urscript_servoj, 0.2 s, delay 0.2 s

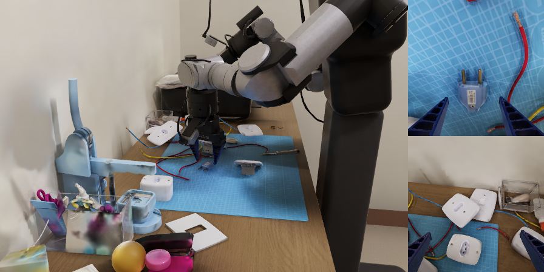R joints -10 -7 -6 -138 -14 87 -93, 435 -218 219, 79 12 -60, 15 -99 0, 103. L joints -52 27 -47 -80 53 87 -29, 370 70 30, -2 -6 -100, 93 -37 0, 62. Camera 209 1135 481, 15 -93 -33, -99 -16 0
servoj([-0.1733, -0.1288, -0.1092, -2.4057, -0.2472, 1.5148, -1.6182]) # right
rq_move(0) # right
servoj([-0.9012, 0.4727, -0.8186, -1.3896, 0.9335, 1.5217, -0.5035]) # left
rq_move(101) # left

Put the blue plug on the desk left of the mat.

servoj([-0.8934, 0.4579, -0.8301, -1.3536, 0.9222, 1.4930, -0.4867]) # left
rq_move(103) # left
